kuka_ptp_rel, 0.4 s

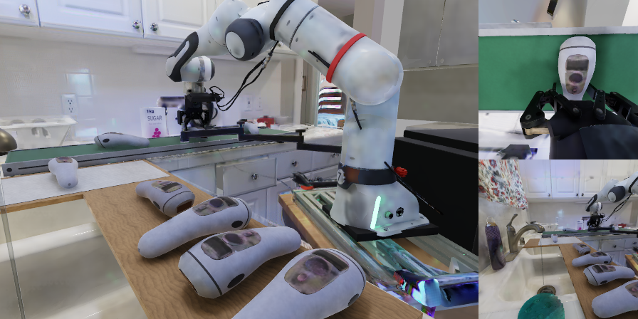R joints -37 53 -36 -67 31 115 -8, 391 -670 71, 2 -6 -100, 90 43 -1, 76. Camera 400 591 237, -16 -96 -22, -99 17 0

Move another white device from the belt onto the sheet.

PTP_REL {A1 -0.14, A2 0.09, A3 0.01, A4 0.36, A5 0.02, A6 -0.44, A7 -0.10}
GRIP(36.1)
